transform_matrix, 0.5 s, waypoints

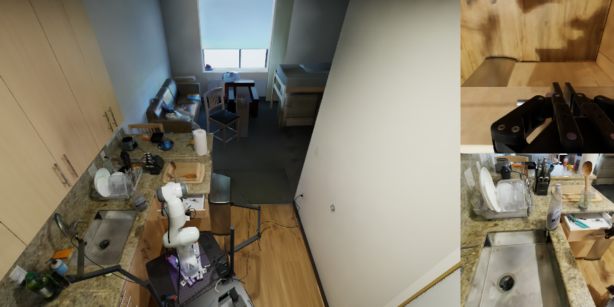R 408 -143 70, 19 -11 -98, 51 86 0, 12. Camera -889 127 1827, 68 -41 -61, -51 -86 0
matrix: -0.841 0.507 0.188 0.408 0.495 0.862 -0.106 -0.143 -0.216 0.004 -0.976 0.070; gripper: 0.012

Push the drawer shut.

matrix: -0.773 0.507 0.381 0.532 0.452 0.862 -0.230 -0.211 -0.445 -0.006 -0.895 0.063; gripper: 0.011
